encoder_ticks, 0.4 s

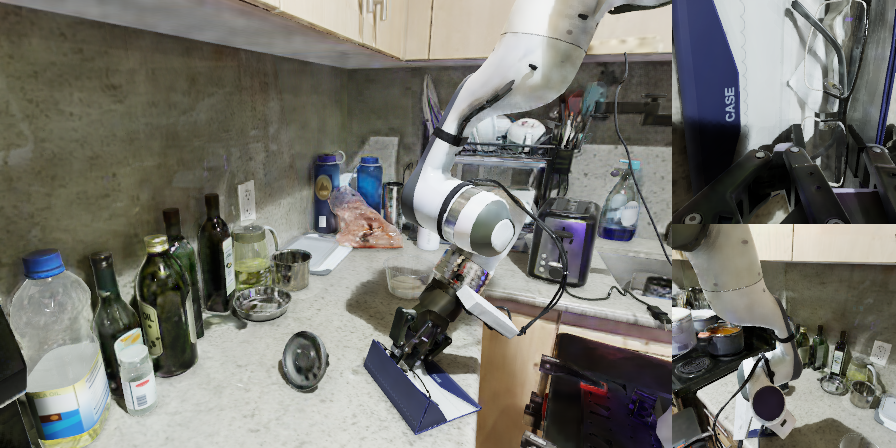R joints -26 21 20 -147 100 153 -73, 425 35 29, 33 51 -79, 43 66 61, 32. Camera 224 578 474, 50 -81 -31, -85 -53 1
1757,2289,2272,373,3188,3789,1217,32

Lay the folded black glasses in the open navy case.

1756,2282,2272,367,3188,3785,1218,1
